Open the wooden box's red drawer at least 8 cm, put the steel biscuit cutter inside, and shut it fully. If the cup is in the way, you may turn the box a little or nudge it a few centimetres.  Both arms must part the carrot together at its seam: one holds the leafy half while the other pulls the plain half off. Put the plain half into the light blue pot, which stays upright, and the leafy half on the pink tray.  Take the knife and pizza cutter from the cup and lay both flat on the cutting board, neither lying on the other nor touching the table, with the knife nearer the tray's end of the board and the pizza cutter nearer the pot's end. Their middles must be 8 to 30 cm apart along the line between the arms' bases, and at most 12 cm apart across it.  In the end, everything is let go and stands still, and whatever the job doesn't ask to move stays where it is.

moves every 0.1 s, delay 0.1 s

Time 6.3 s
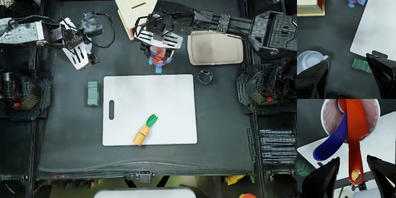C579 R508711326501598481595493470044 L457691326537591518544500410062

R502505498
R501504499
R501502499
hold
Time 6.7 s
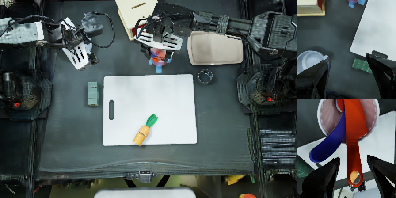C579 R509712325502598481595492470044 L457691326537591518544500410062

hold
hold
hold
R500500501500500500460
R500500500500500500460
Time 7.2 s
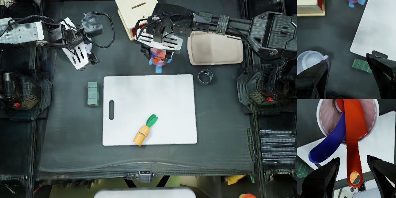C579 R509712325503598481595492470030 L457691326537591518544500410062

R500500500500500500470
R500500500500500500478
R500500500500500500478
R500500500500500500478
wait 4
R500492500 L500501500500500500487
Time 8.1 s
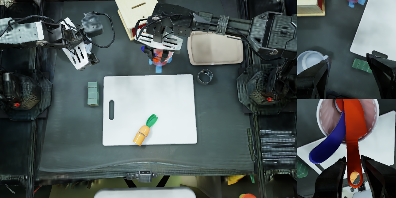C579 R509712325503598481595492470023 L457691326537591518544500410062

R500483500 L500501500500500500487
R499469500 L500501500500500500493
R498457500
R498460501
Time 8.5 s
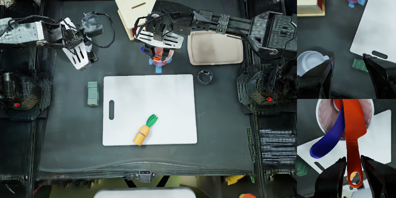C579 R509706325505598480595489470022 L457691326537591518544500410050

R498458500
R498454500501500503490
R499452499501499503490
R502454493504498503490 L507503502497501502500
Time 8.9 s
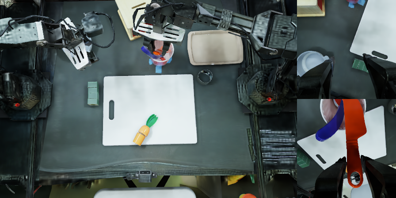C579 R509693325505598481595489471022 L457691326537591518544500410050

R506456487507498502490 L514505503495502504500
R510468479512496502490 L525507508492503506500
R514478474515495502490 L534508510489503508500
R512487478512495502490 L529506508491502507500
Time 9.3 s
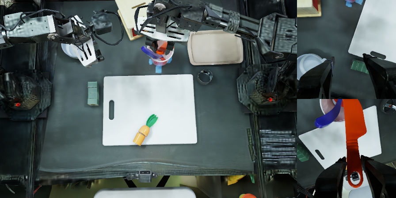C579 R512684319505600493596493473022 L464694329531595509541495409050

R514494479511496500490 L530506508490503507500
R515498480513497500490 L535506508489504507500
R516499478514496500490 L536507510488504508500
R515504475514494500490 L537507510488504508500
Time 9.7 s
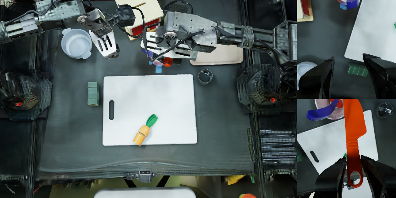C579 R517683311506600508597496478022 L475698332522597495539487409050

R515508477514495500490 L538507509488504508500
R514510479513496500490 L536506509488504507500
R513516479513496500490 L535505508488505507500
R512523479513495500490 L535503508488505507500
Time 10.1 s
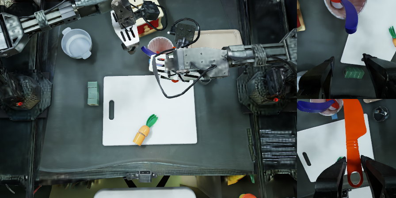C579 R523688303505597524598499483022 L488702336511597480537477410050

R510523482511495500490 L530502507490504506500
R508525484511496500490 L522500505492503504500
R508529485511497500490 L517497504494502502500
R508533484511496500490 L515496503495502502500
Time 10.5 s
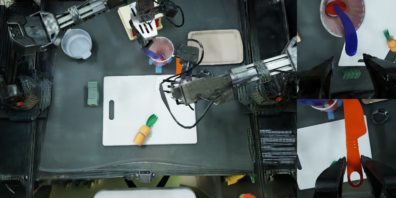C579 R527698297503593537599502487022 L497705339503595469536470411050

R504523489507497499490 L509494502497501501500
R504524489507497499490 L503493500
R505529488509497499490 L501491500
R507535483511496499490 L500491500
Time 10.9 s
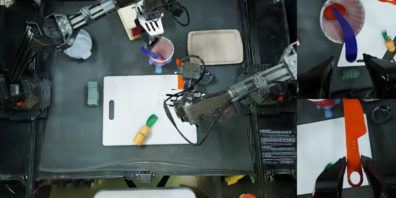C579 R529707292502589545599503490022 L499706339501594467536469412050

R505523488508496499490 L500492500
R505523489508497499490 L500492500
R506529488509497499490 L500492499
R507535484511496498490 L500493500
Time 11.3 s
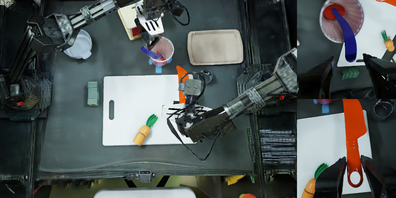C579 R531717287501584554600503494022 L499705339501594466535468412050

R505523488508496498490 L500495499
R505524490507497499490 L500496500
R505530490508498499490 L500496500
R506535488509497499490 L500497500
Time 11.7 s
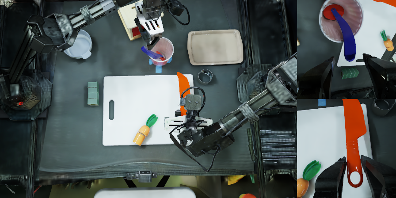C579 R533727282499579561600503497022 L499704339502594466535468412050

R505523491506497499490 L499497500
R503520495505498499490 L499497500
R502521498504499500490
R502522498504499500490
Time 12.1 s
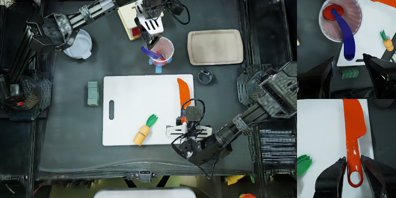C579 R534735279498575566600503500022 L499703339502594467535468412050

R503518497503498499490
R502515498503498499490
R502512500
R501510501
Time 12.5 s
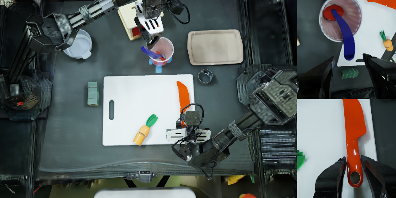C579 R535741278497574568600502501022 L499703340502594467535468412050

R501509502
R501508502
R501508502
R501507502
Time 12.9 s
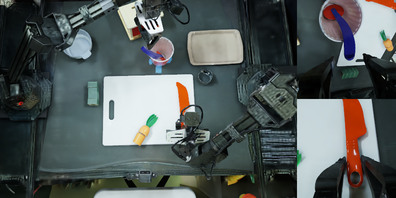C579 R535744278497573568600502501022 L499704339502594467535468412050

R501505502
R502503502
R501501502
R501501502
R501501502
R501501502
R501501502
R501501502
R501501502
R501501502500501500540 L501506497499498499500
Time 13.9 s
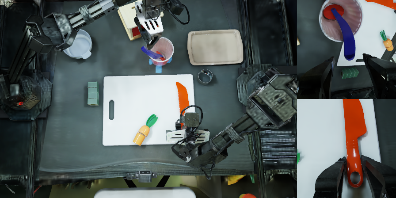C579 R535745278497573568600503502022 L499704339502594467535468412050

R501501501500501500540 L501512493499495499500
R501501501500501500532 L502520489500494499500
R500501500500500500512 L503526486500493499500
R499497500499501500500 L503527485500495499500
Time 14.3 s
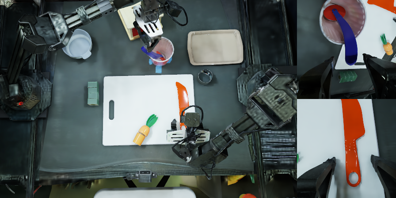C579 R535745278497573569600503502060 L499710338505594466542467415050

R500492500498502500500 L504524485
R498481500494504501500 L503513490
R495471499491507503500 L502505493
R487465497487510505500 L501501495
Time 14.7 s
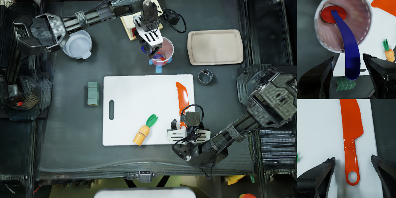C579 R536742278500576565600502498060 L500716335507594467544467416050

R479463495485512506500 L501500496
R470469492483512506500 L501500496
R464476491482513507500 L501499496
R460482490482513507500 L502499496
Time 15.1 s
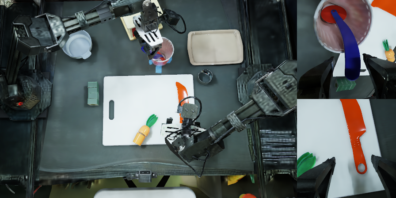C579 R529734275505586550598504483060 L500716335507594467544467416050

R459484489482513507500 L501500498
R458486489482513507500
R458487489482513507500
R459487489483512506500
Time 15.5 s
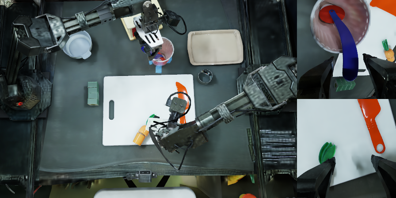C579 R516731271507595529594504466060 L500716334507594467543467416050

R463486490484510506500
R470487492488508505500
R474488494490507505500
R478488494491506505500
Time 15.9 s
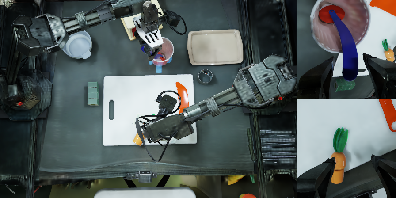C579 R506730267506599514590501456060 L500716334507594467543467416050

R480488495492505504500
R482489497493504504500
R484489498495504504500
R485489498495503504500
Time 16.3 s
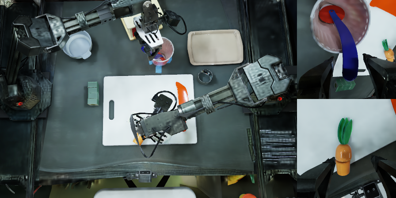C579 R502729266505600507587499451060 L500716334507594467543467416050

R486489498495503503500
R486489498495504503500
R487489499496503503500
R490489499497502503500
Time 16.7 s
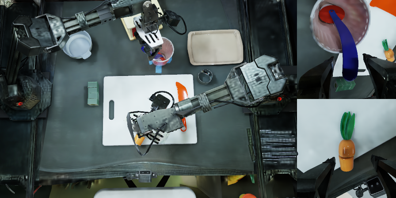C579 R499729265504600502586497449060 L500716334507594467543467416050

R493489499498501503500
R493489500499501503500
R494490500499501503500
R494489500499501503500
R494490501
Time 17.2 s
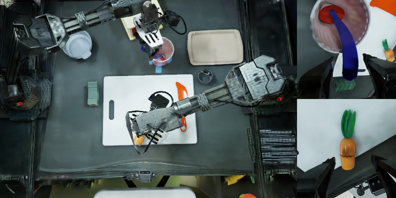C579 R499729265504600501586497448060 L500716334507594467543467416050

R495491501
R497492501
R498493500
R499494500
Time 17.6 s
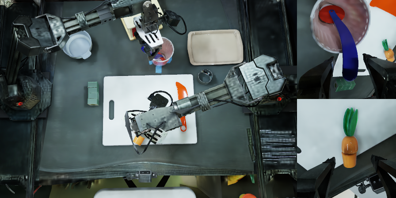C579 R498728265503600501585498448060 L500716334507594467543467416050

R499496500
R499498499
R500500500
hold
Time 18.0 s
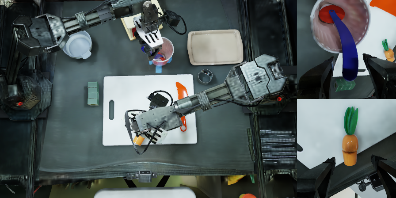C579 R497727265502600501585499448060 L500716334507594467543467416050

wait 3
R500510500 L500500500500499500460
R500519499500501500500 L501500500500499500460
R501528500 L501500499500500500465
R503532500 L500500500500500500475
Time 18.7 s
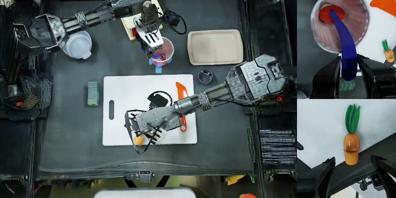C579 R496729264499600499585501447060 L500716334507594467543467416026

R504532501501501497500 L500499500500500500475
R505529501501501497500 L500500500500500500475
R505524501501501497500
R505522501
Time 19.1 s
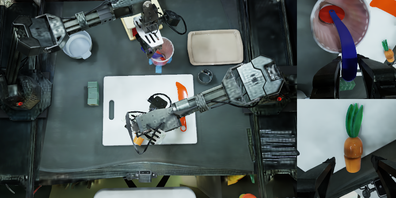C579 R496735264499600499584501446060 L500716334507594467543467416026

R505521501
R505520501
R505519501
R506520501
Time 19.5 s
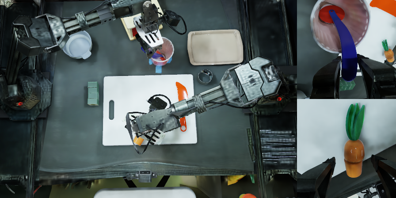C579 R496738264499600499584501446060 L500716334507594467543467416026

R506520501501500497500
R506517501
R506514501501500497500
R506512501501500497500
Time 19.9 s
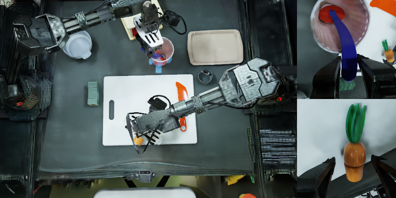C579 R496740264499600499584501446060 L500716334507594467543467416026

R506512501501500497500
R506512502501500497500
R506512502501500497500
R504508501
R502504500
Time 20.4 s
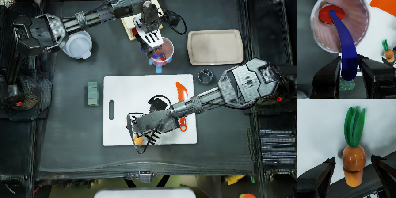C579 R497743264501600500584499445060 L500716334507594467543467416026

R502502500
R501502501
hold
hold
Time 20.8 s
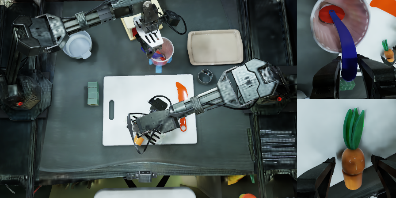C579 R497743264501600500584499445060 L500716334507594467543467416026

hold
hold
R500499500500500500460 L500491500
R500499499500500500460 L500482500
R500500500500500500460 L500468500501500498490
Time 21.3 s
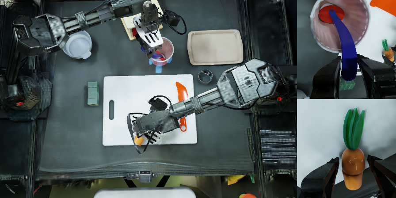C579 R497744265501600500584499445038 L499714334505594466544467416026

R500499500500500500462 L500459500503500496490
R500499500500500500462 L501465500503500495490
R500499500500500500462 L499463497505500492490
L496460494507500488490
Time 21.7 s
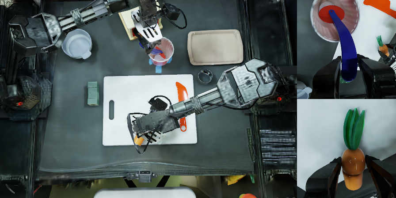C579 R497744265501600500584499445038 L499705334508595469543468416026

L497469494506500491490
L494477492508500490490
L490481490510499487490
R500495500 L487481484513496485490
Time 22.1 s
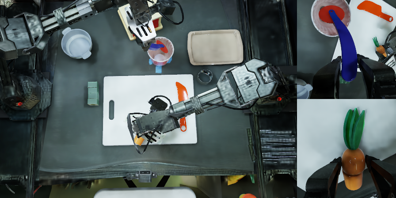C579 R497744265501600500584499445038 L496694332522595479541472413026

R500490500499501501490 L486485480514493487490
R504479499497503503490 L486497474514489490490
R508469498495504506490 L485505472514487493490
R516463499492505509490 L486508472513487494490
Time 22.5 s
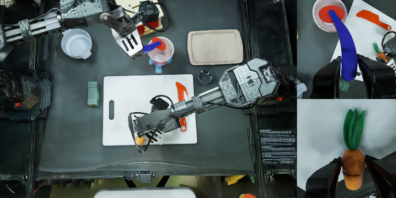C579 R499740264501600498582499443038 L491690323536593500549481415026

R524465500491507510490 L487510474512487495490
R521472501492507508490 L490509482510491496490
R524477505492506508490 L491512483510491497490
R528480511491507508490 L490516481511488497490
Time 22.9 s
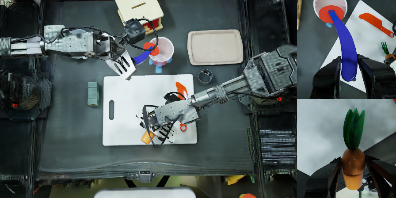C579 R508730265491599489578500438038 L487692315540590516562487422026

R524484511493506508490 L492514483510491497490
R518485520493506507490 L493518481511492497490
R516485527494505507490 L492524482511489497490
R512487528494505505490 L494524483511491498490
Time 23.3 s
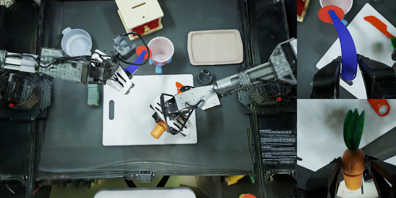C579 R515724271482597481574501432038 L483697308540586532573491433026

R509489531495504505490 L495527483511493499490
R507490534495504504490 L495533484511491499490
R506489537496504504490 L494536483511491500490
R505489538496504504490 L494538480512490500490
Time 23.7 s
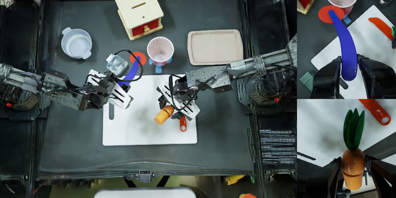C579 R517720283476594477570500429038 L482704300539580545581493442026

R506490536496504504490 L493540480513489499490
R505492531496504503490 L493535483513491499490
R504494524496503502490 L493535483513491500490
R503496518497502502490 L492537482513489499490
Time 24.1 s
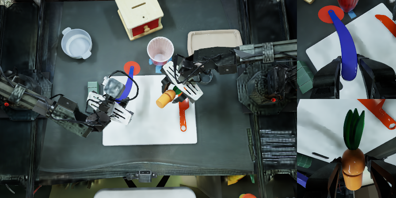C579 R518716295471592474568500426038 L479715293534574559589496454026

R502497514498502502490 L493533483512490499490
R501500508 L496531482511492498490
R500501503 L497533482511491498490
L497531484510492498490
